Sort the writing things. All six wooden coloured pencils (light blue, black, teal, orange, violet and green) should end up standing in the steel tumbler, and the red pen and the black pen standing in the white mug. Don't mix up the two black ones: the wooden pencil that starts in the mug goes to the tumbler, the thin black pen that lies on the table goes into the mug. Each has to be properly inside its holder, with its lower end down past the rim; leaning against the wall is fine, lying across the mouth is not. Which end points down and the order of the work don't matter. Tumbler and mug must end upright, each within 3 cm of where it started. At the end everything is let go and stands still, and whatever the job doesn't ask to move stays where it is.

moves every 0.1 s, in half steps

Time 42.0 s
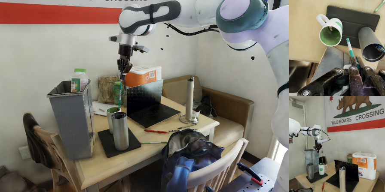C521 R469555460482598497557508418006e572495383

R490502413513486488494
R493494414513484488494
R494490416513484488494
R492472419513484488494
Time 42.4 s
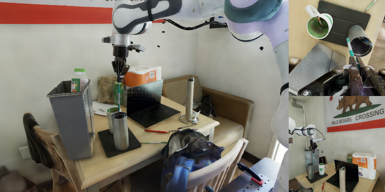C521 R467555446489599500564507424006e573489377

R491458421515484487494
R490462426514484485494
R492470425512482484494
R496506445509488487494
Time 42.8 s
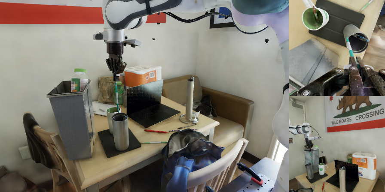C521 R466550435495600506571508430006e573484371

R498538467503492491494
R500568487501496496494
R496584501
R492592507
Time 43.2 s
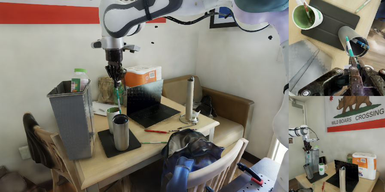C521 R467558431499600506572505431006e573483369

R488594508
R484594509
R481592508
R480592508
